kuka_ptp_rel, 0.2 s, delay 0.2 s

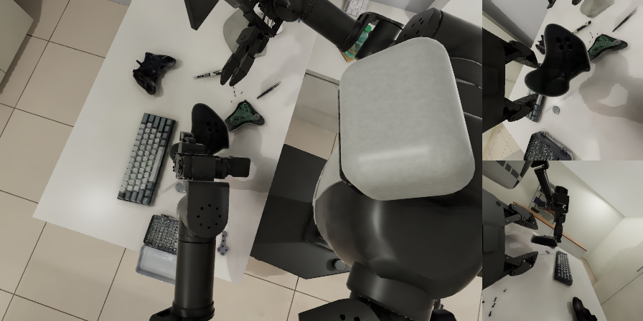R joints -10 -29 -10 -100 -24 72 84, 401 -184 189, 16 97 -20, 56 -25 -79, 60. L joints -50 42 -69 -120 -56 1 -79, 450 44 147, 45 -16 -88, -24 93 -29, 67. Camera 222 149 940, 8 -19 -98, -93 -38 0

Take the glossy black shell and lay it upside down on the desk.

R: PTP_REL {A1 0.20, A2 0.53, A3 -0.15, A4 -0.25, A5 0.05, A6 -0.13, A7 -0.29}
R: GRIP(59.8)
L: PTP_REL {A1 -0.19, A2 0.32, A3 -0.11, A4 -0.10, A5 -0.52, A6 -0.70, A7 1.19}
L: GRIP(25.9)
